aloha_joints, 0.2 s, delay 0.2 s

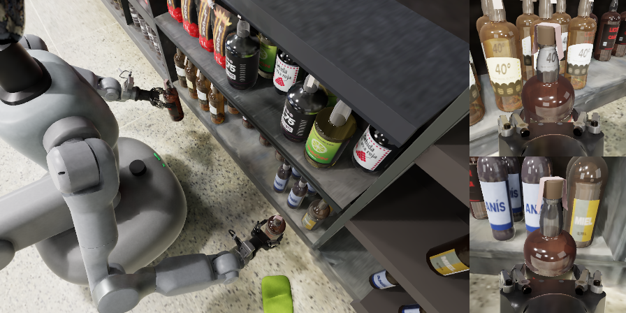R joints -82 60 43 73 26 5 -24, 423 -480 149, 89 8 -45, 9 -100 -1, 75. L joints 82 -36 -9 -89 -41 -13 8, 421 296 191, 80 -40 -45, -44 -90 2, 74. Camera 86 -652 1302, 30 40 -87, 80 -60 0
[1.433, -0.637, -0.149, -1.554, -0.723, -0.230, 0.143, 0.77, -1.438, 1.051, 0.753, 1.281, 0.449, 0.093, -0.419, 0.78]

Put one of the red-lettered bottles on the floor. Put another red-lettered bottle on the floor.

[1.339, -0.678, -0.198, -1.193, -0.754, -0.394, 0.434, 0.35, -1.354, 1.050, 0.724, 1.130, 0.443, 0.188, -0.458, 1.00]
